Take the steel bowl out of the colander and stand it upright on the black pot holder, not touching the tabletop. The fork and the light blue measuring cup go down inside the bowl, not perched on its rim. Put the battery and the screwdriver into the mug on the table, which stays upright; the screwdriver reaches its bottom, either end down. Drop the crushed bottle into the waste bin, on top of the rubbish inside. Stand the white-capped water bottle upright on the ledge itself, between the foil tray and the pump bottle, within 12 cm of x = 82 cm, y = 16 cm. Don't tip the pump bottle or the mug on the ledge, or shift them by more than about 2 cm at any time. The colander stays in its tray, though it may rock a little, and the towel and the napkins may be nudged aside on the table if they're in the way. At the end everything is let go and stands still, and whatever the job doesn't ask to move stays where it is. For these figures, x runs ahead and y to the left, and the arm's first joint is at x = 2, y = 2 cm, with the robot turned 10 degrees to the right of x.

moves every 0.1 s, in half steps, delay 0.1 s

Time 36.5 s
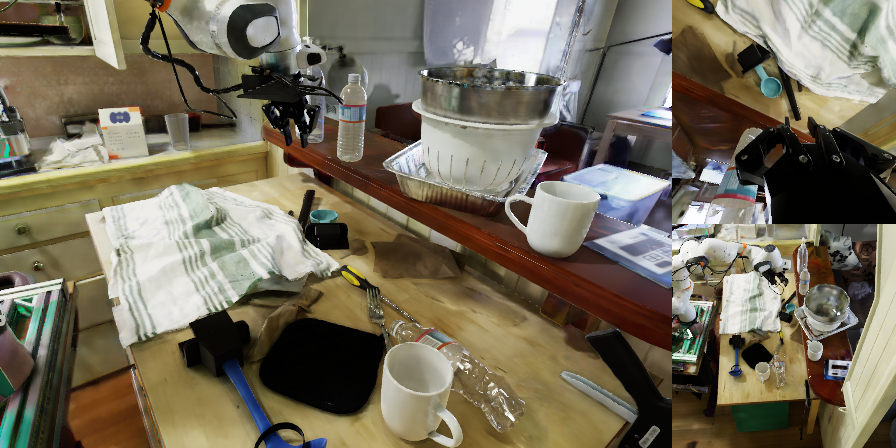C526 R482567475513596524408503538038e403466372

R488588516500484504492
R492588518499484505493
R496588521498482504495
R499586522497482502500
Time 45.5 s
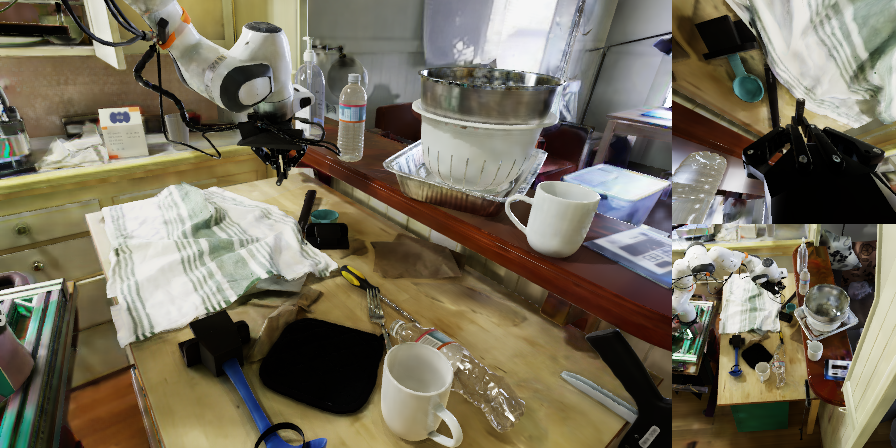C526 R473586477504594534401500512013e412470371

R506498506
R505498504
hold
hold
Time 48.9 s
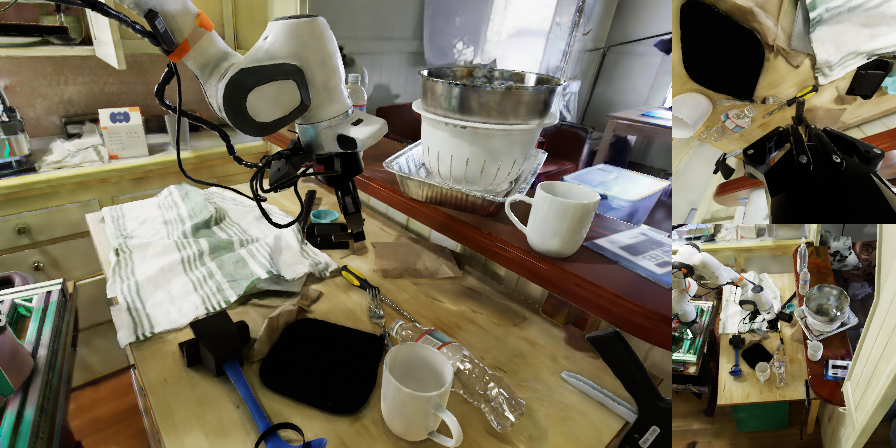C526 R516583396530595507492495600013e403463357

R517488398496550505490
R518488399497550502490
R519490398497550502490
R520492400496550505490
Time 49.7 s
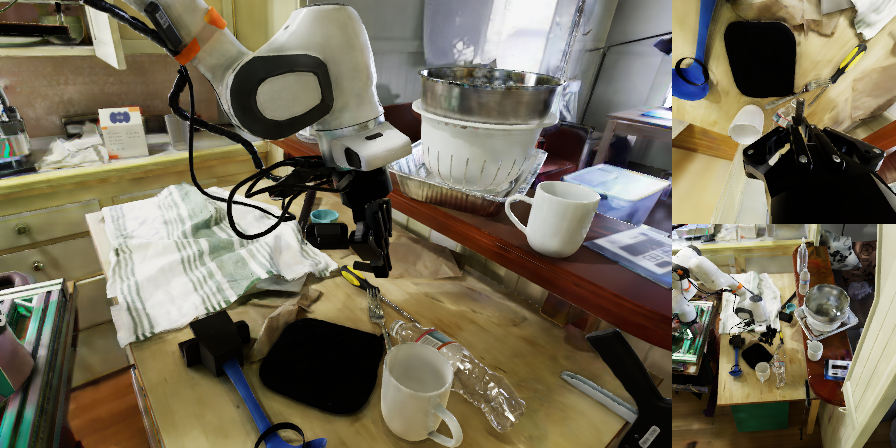C526 R523581367527596493537496593013e404463353

R526504402498550504490
R526504402496550505490
R527504403496550505490
R526504406496548505490
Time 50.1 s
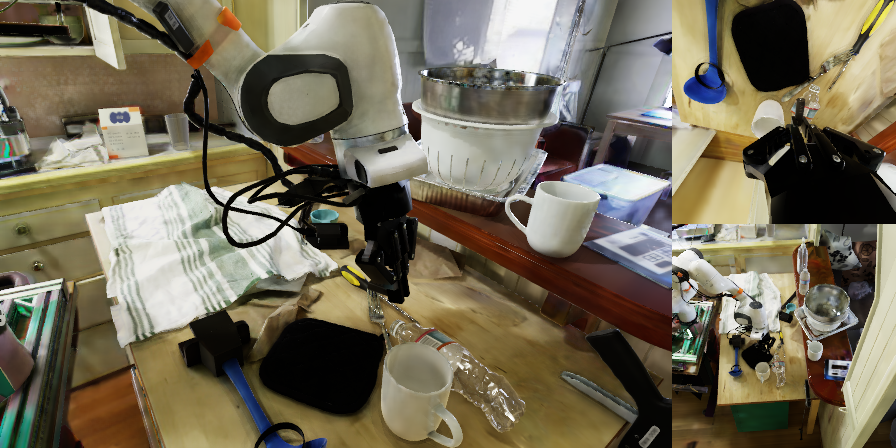C526 R527582353524596488556496582013e407465351

R520504431496536505490
R518504439496534505490
R514504445495530503490
R513504446497530502490
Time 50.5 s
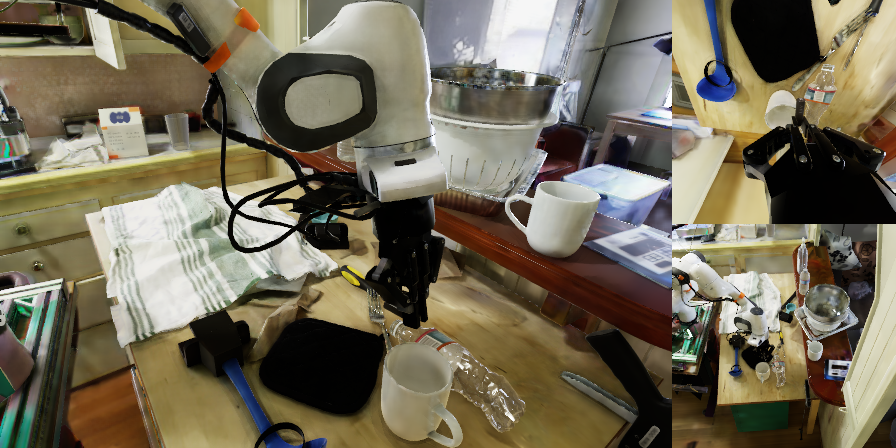C526 R530582342520597484570497572013e411466350

R511504452497526502490
R509502456497524502490
R507502464498520504490
R503502470498518504490
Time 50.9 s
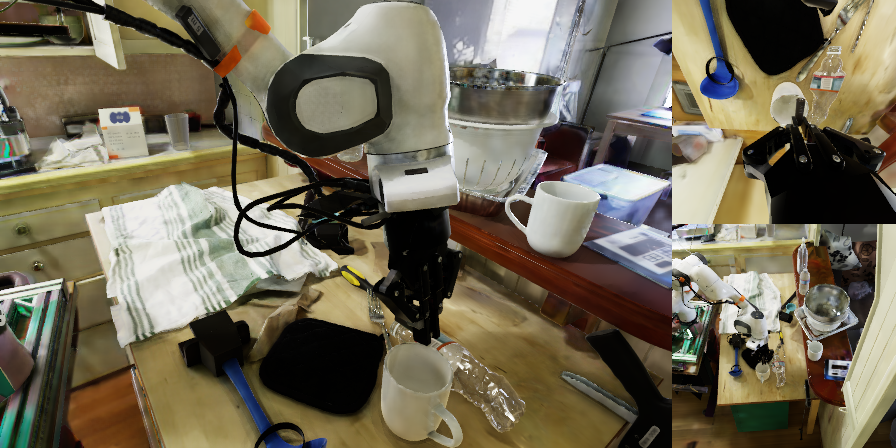C526 R532582335518597482576498564013e413468349

R503502473498518504490
R502502476498518504490
R502502476498516504490
R503502477498516504490
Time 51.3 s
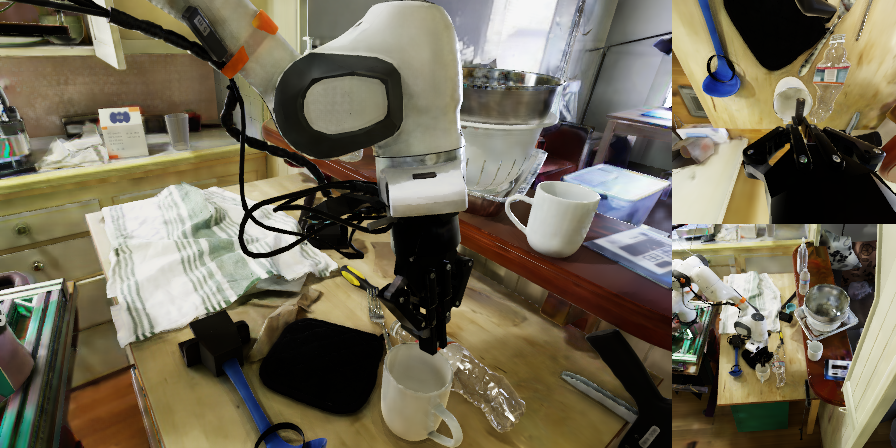C526 R533582332517597481580498560013e415468348

R501502481497514502490
R497502488497512502490
R496504493497508502490
R494502494497508502490
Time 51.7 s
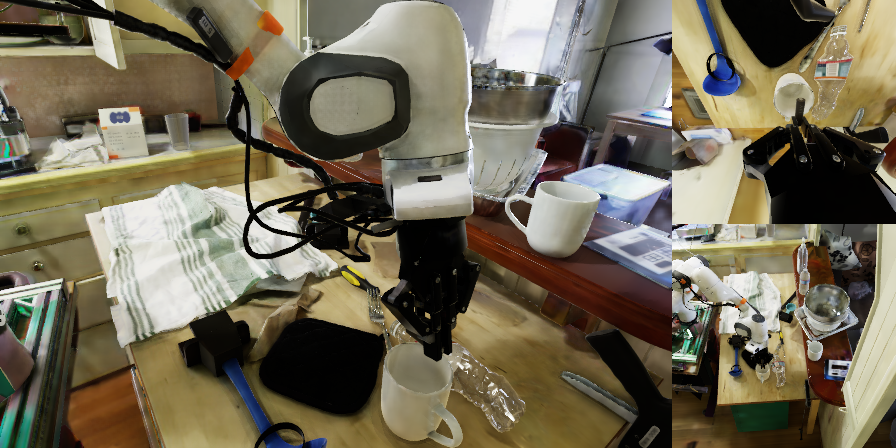C526 R534582330516597480582498558013e416469348

R494502494497508502490
R494502494497506502490
R497500495497506502490
hold
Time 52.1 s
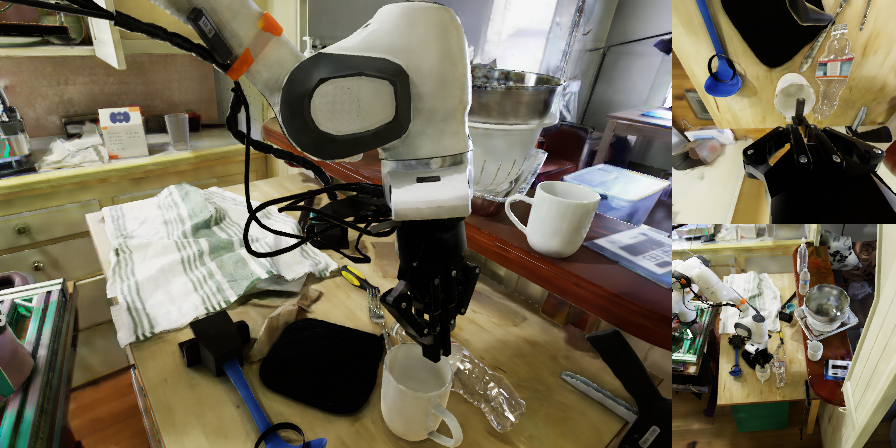C526 R534582329515597479583499556013e416469348

hold
hold
hold
R500502504
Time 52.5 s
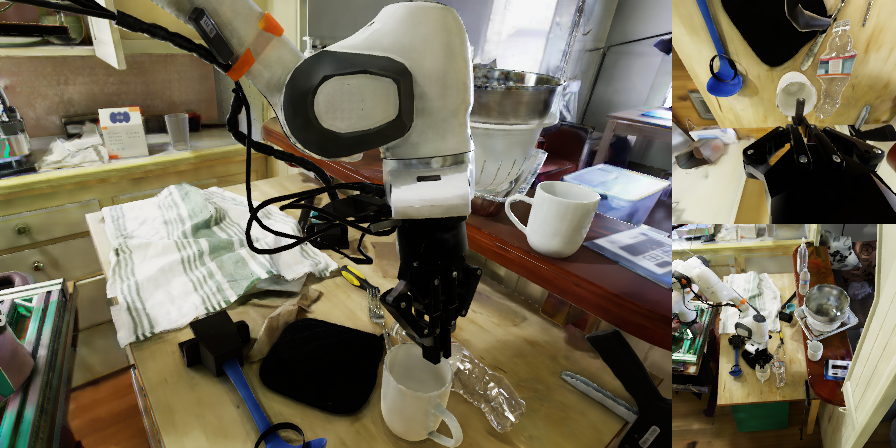C526 R534582329514596478584500555013e416469348

hold
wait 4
R497520499
R496540498
R496556498
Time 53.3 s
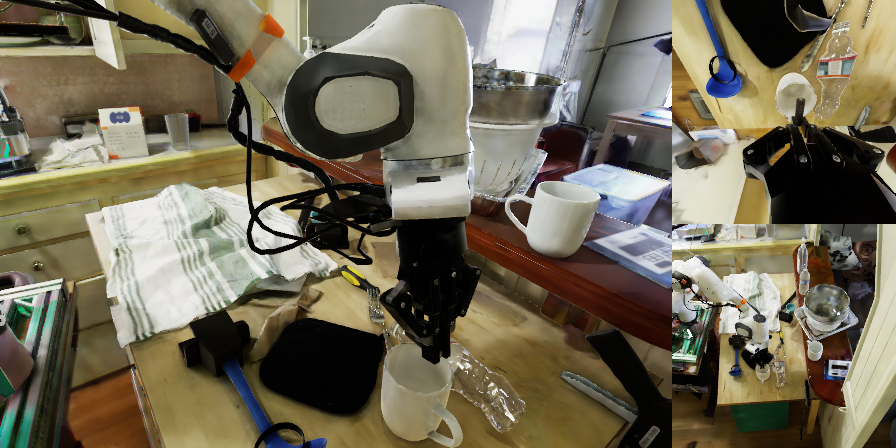C526 R533583329514597478584501555013e417470348

R499564498
R502548499
R502544499
R502536499501498495490
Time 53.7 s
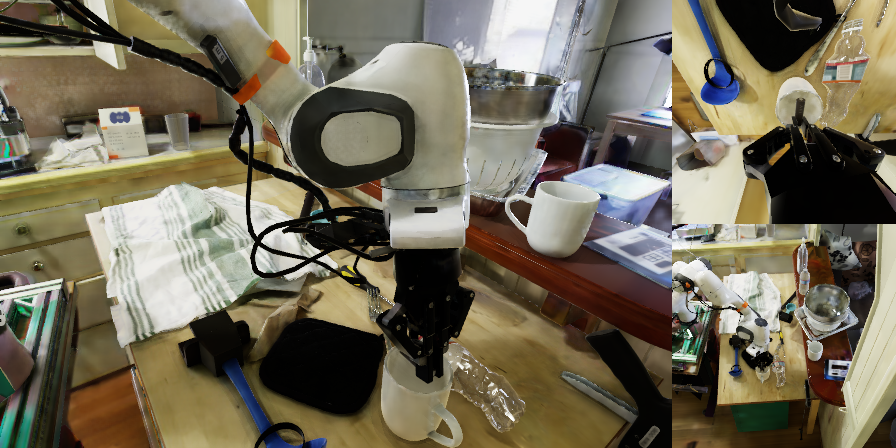C526 R533591330512597477584503554013e420472348

R501534497503498494490
R501526497503498494490
R500524496501498495490
R500522496501498495490
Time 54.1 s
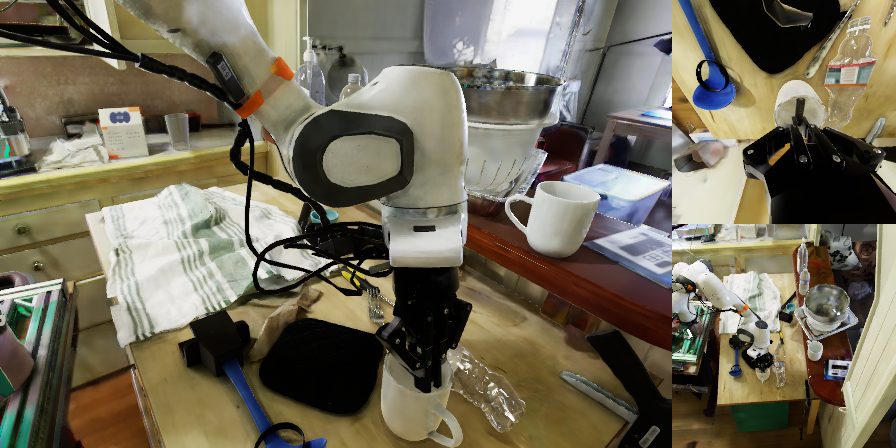C526 R533595330512597478584503555013e423473348

R500522496501500495490
R500522496501500495490
R500522496500500493490
R501518497500498493490
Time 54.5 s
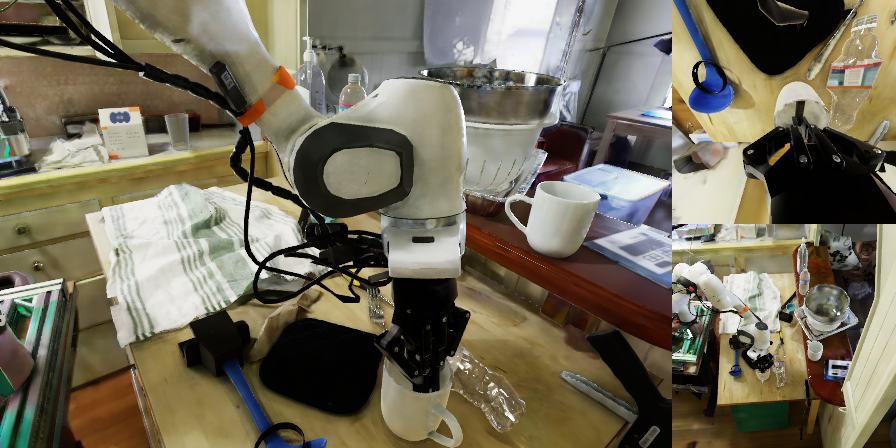C526 R533598330511597478584503555013e424474348

R501514497500498493490
R499508498501498495490
R499504498501500495490
R499502498501500495490
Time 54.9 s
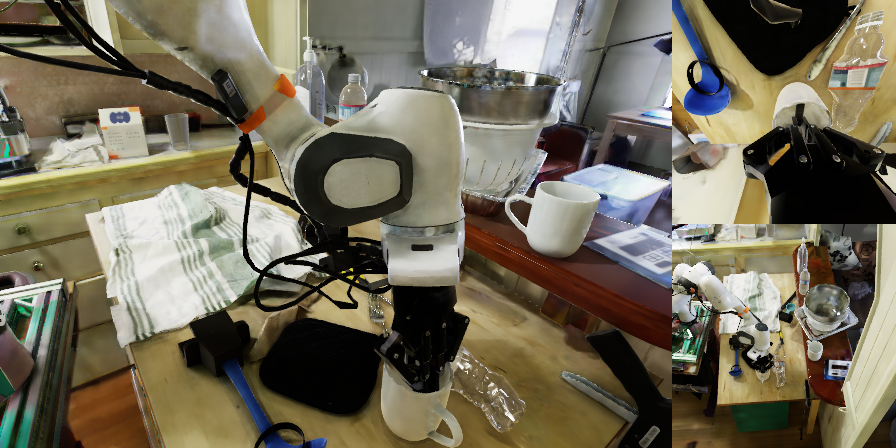C526 R533600329512597478584503555013e425475348

R499502498501500495490
hold
R496500500
R495498503
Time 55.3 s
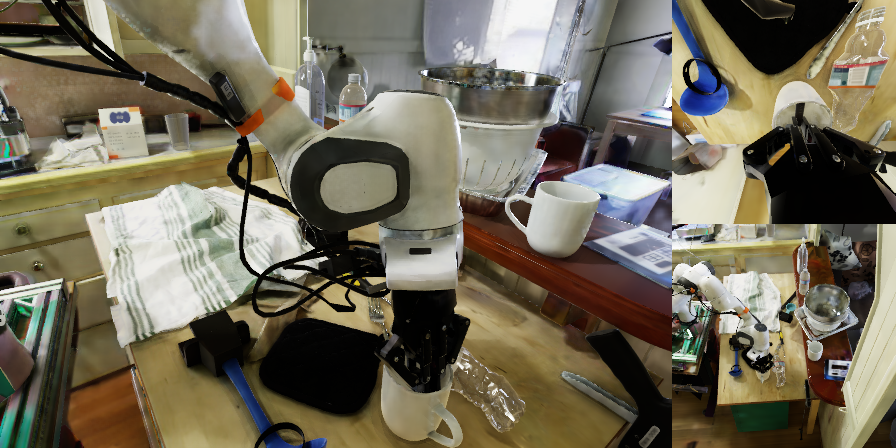C526 R534601329513597478584501555013e425475348

R497496502
R498494504
R498494504
R497494502
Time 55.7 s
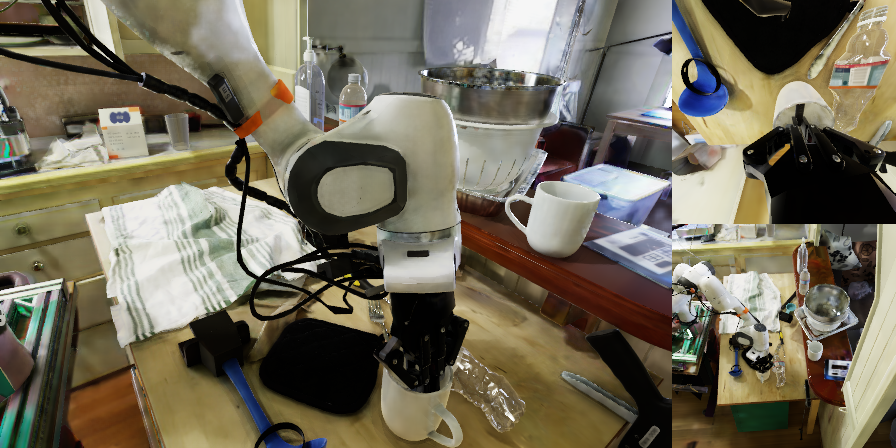C526 R533601329514597478584500555013e425475348

R497496502
R496496500
hold
hold
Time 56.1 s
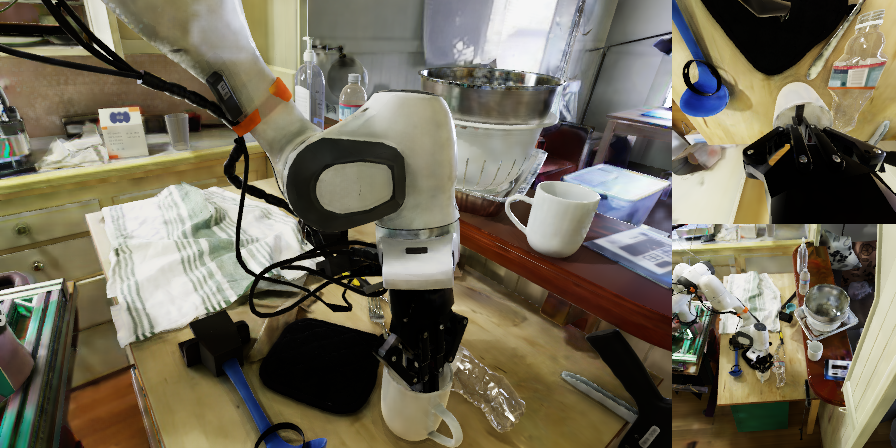C526 R533600329514597478584500555013e424475348

hold
hold
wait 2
R501500502500500500514
R501500502500500500506
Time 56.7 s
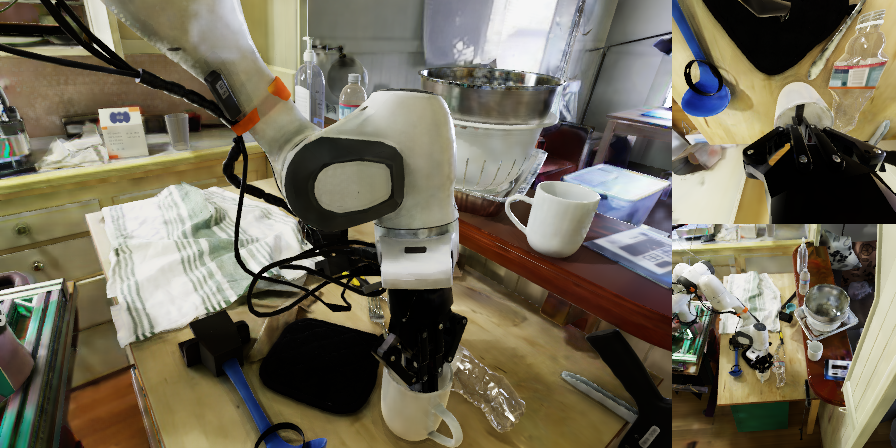C526 R533600329514597478584500555013e424474348

R497478506500500500506
R494456510
R489424520
R479402528
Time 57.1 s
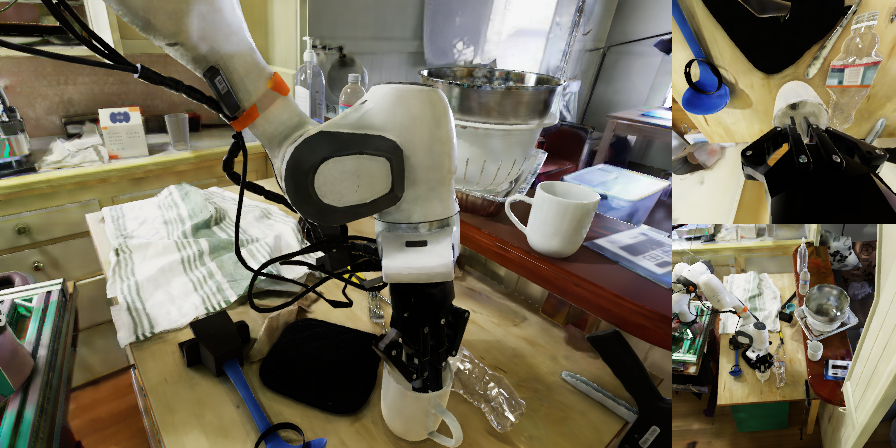C526 R534597330515596478583499555019e423473348

R479416547511498510500
R481442562520496518500
R489482576529494525500
R503512580533490529500
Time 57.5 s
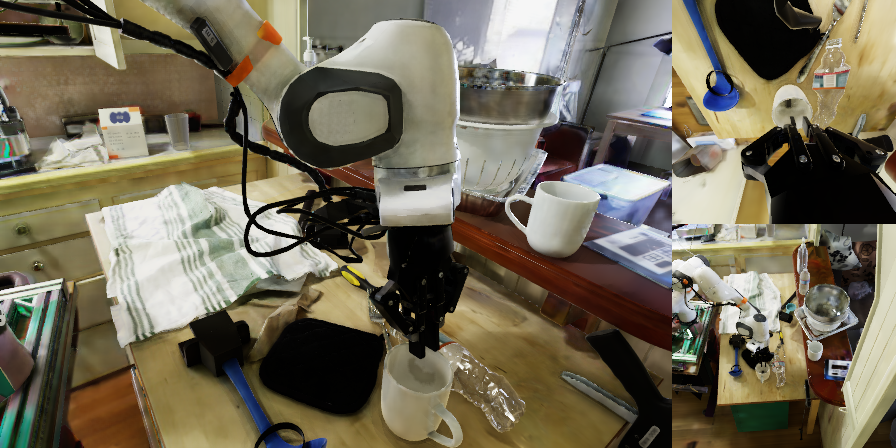C526 R531586337512598483584499554019e417470349

R517532580536490530508
R529542581539488531508
R535548579539488531506
R539550582539488531500
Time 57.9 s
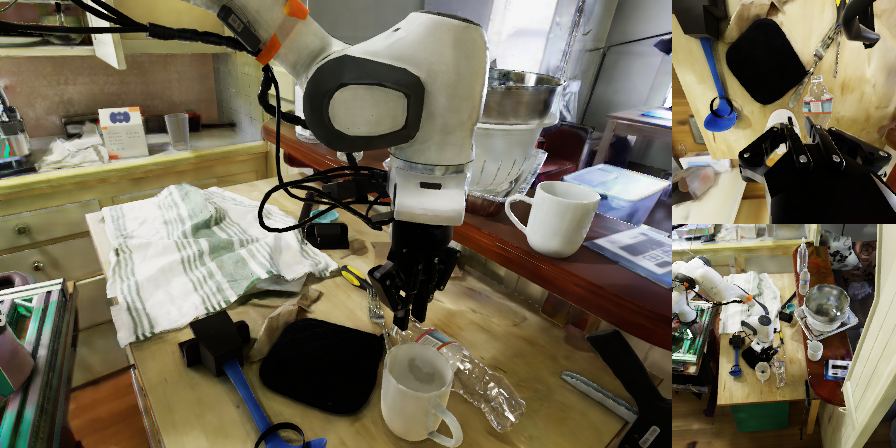C526 R529587349500600500583500556027e420472349

R541548582540490530500
R540548583543490530500
R540546583543490530500
R540544581542490529500
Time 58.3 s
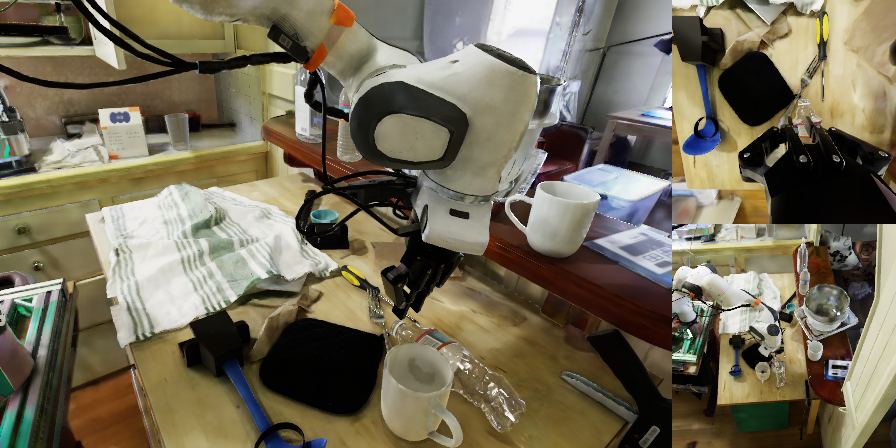C526 R531593362485597517581502558028e430480348

R539534558533492520500
R537530552532492519500
R532526546531492517500
R528522544530494515500
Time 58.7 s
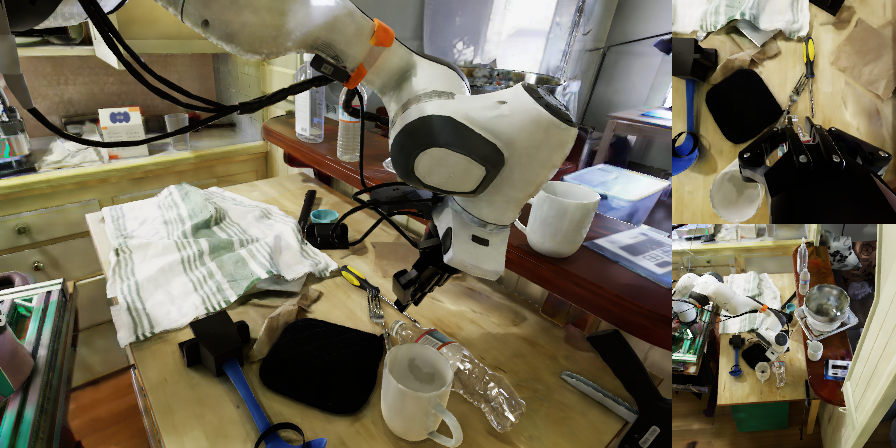C526 R534598372474592529580503560028e439490347

R526520536526494513500
R524518530523494512500
R522516526522494510500
R520514523519496509500
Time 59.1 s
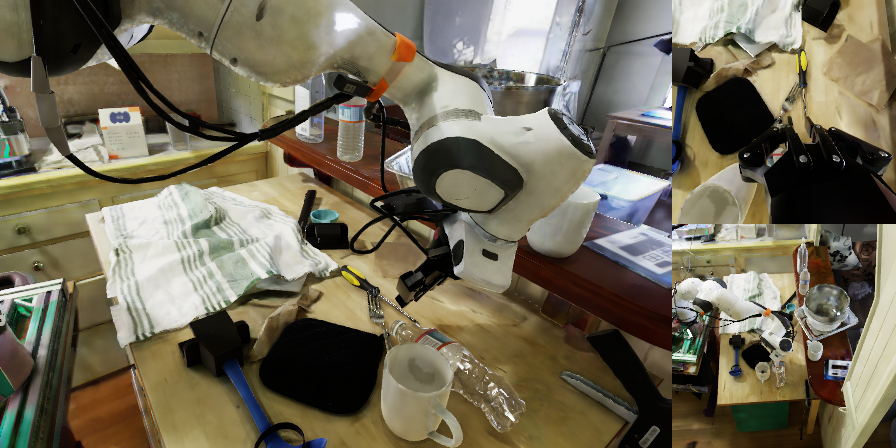C526 R535600377468588536579503562028e444497346

R518514519518496508500
R517512518518496508500
R516512516518498508500
R515510514517498506500
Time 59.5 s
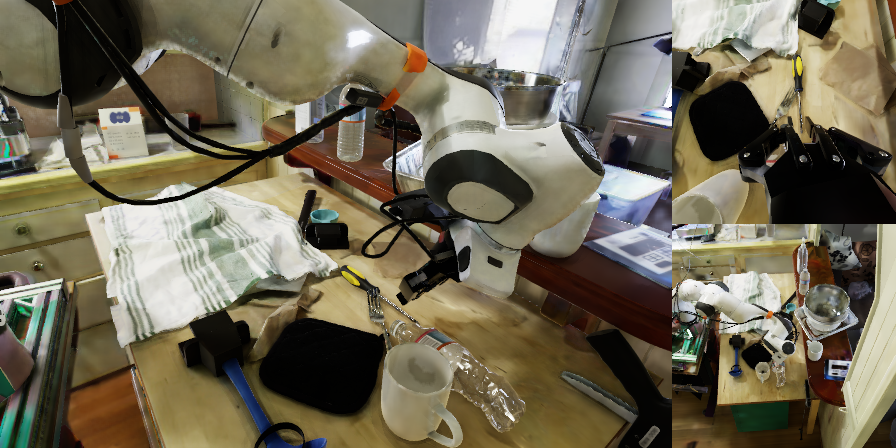C526 R536601381465585540578503563028e447502346

R513508506515498505500
R513506502514498504500
R511504498511498503500
R511504498510498501500
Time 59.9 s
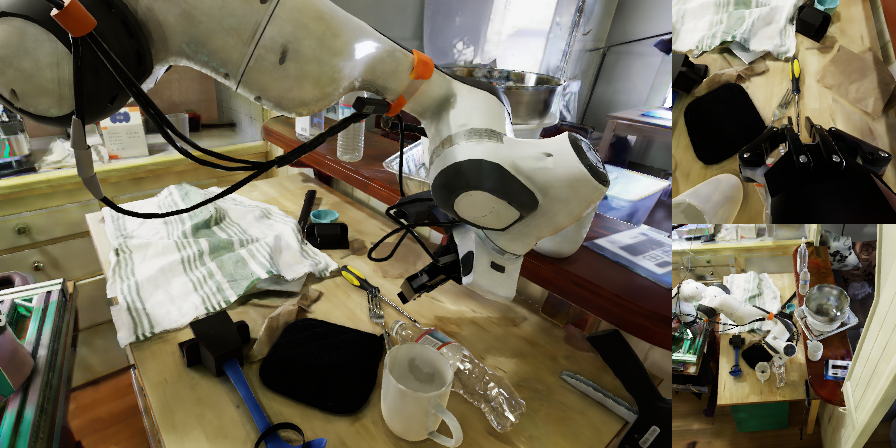C526 R537602382464583542578502563028e448505346

R508504498510498501500
R508504498508498502500
R508502498505500501500
R506500499
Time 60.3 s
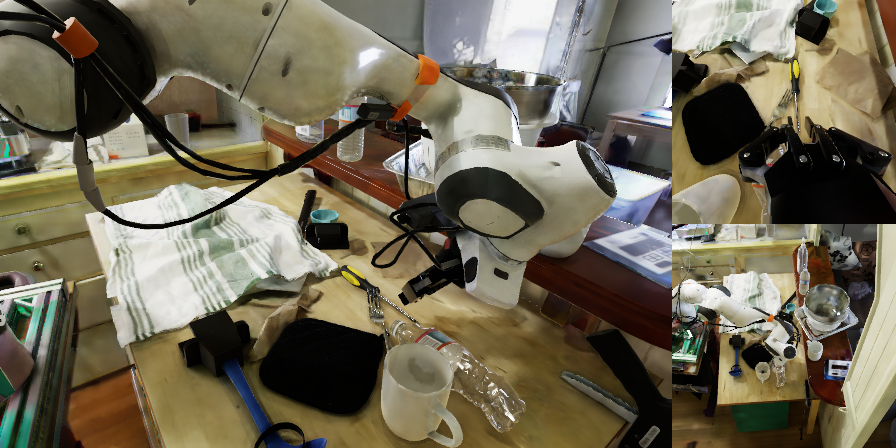C526 R537602382462581545577501563028e449508345

R504500502
hold
R498498504
R497498499
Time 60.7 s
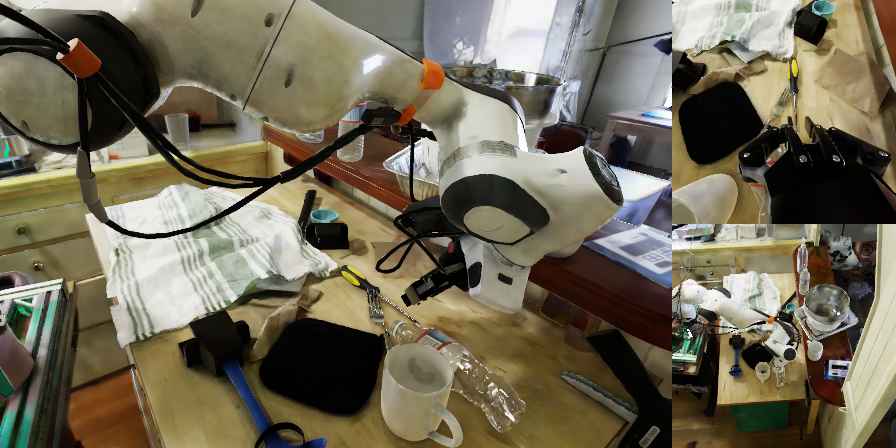C526 R538602382463580546578500563028e450509344

hold
hold
hold
hold
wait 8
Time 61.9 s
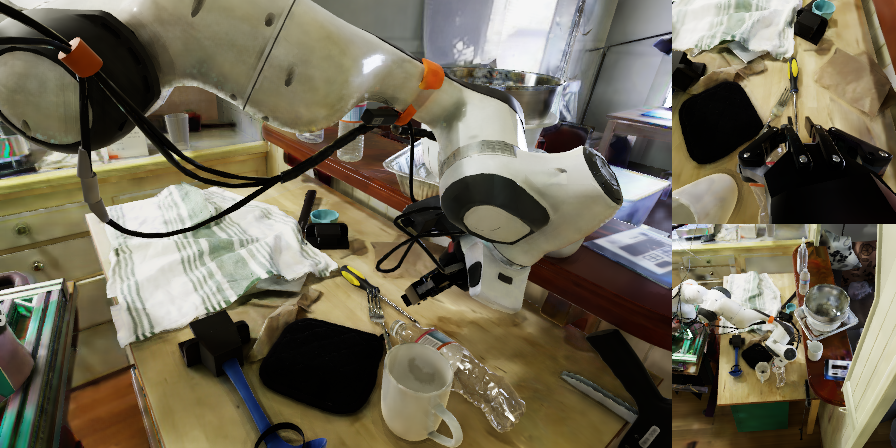C526 R538603382463581546577500563028e450509345

hold
hold
hold
hold
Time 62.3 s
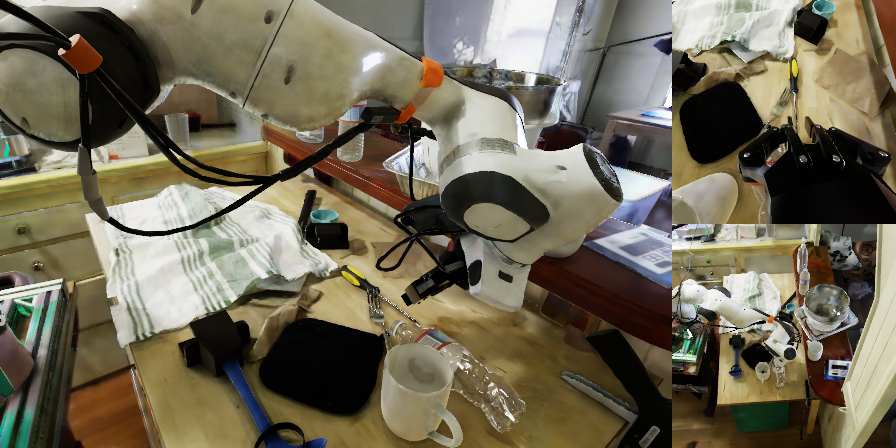C526 R538602382463581545577500563028e450509345

hold
hold
hold
hold
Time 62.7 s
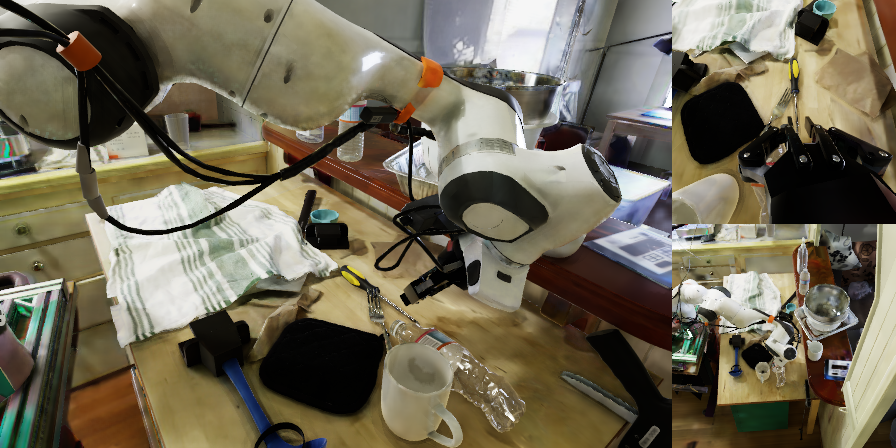C526 R538602382462581545577501563028e450509345

R495516512502498499492
R491530519502496499492
R487542529502496499494
R487550533501494497500
R493550532501496495500
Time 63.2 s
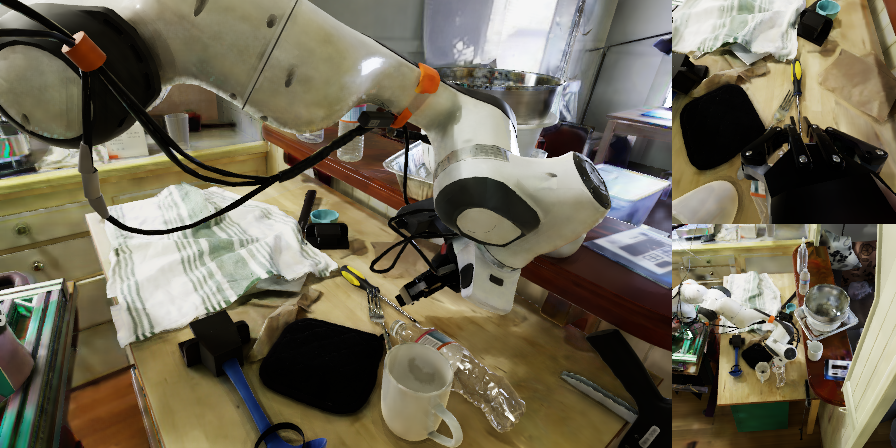C526 R535605384460580545577502564019e450509345

R496550528500496493500
R498546524502498492500
R497544523503498494500
R502532515503498494500
